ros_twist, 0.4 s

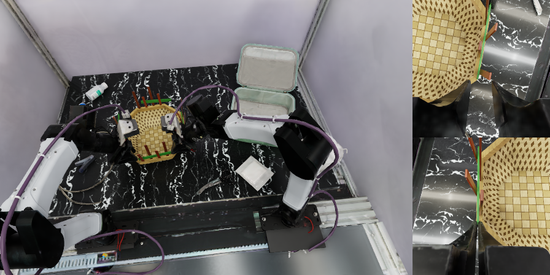R 236 72 123, -11 87 -48, 99 13 0, 2. L 216 196 158, 21 -71 -67, -95 -30 2, 30. Camera -179 -18 848, 53 -3 -85, -9 -100 -1

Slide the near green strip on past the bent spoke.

right_twist: {linear: {x: -0.002, y: 0.003, z: -0.035}, angular: {x: -0.05, y: 0.00, z: 0.00}}
right_gripper: {position: 0.000}
left_twist: {linear: {x: 0.190, y: 0.011, z: 0.070}, angular: {x: -0.06, y: 0.24, z: 0.22}}
left_gripper: {position: 0.030}
